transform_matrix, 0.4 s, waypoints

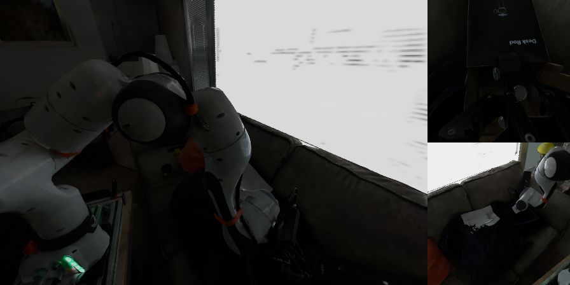R 649 -262 340, 50 -62 -61, -77 -64 2, 26. Camera 282 -447 969, 29 84 -46, 94 -34 -2
matrix: 0.409 -0.766 0.497 0.649 -0.457 -0.643 -0.615 -0.262 0.790 0.024 -0.612 0.340; gripper: 0.026

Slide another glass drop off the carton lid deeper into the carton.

matrix: 0.409 -0.770 0.490 0.645 -0.463 -0.638 -0.615 -0.256 0.786 0.025 -0.618 0.343; gripper: 0.035
